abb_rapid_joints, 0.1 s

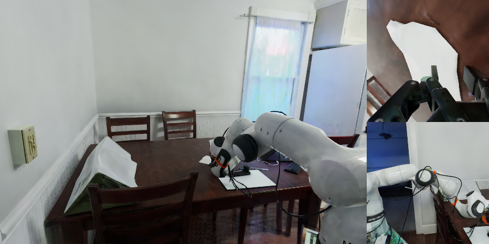R joints -30 80 -25 -60 -11 181 -12, 642 -630 30, 37 -64 -67, 15 75 -64, 40. Camera 90 568 598, 55 -81 -22, -82 -57 2
MoveAbsJ [-30.0,79.5,-24.9,-59.7,-10.6,181.0,-12.4], vmax, fine, tool0;
g_MoveTo 40.1;

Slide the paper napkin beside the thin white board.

MoveAbsJ [-30.4,81.8,-25.4,-56.5,-10.2,180.4,-12.1], vmax, fine, tool0;
g_MoveTo 40.6;
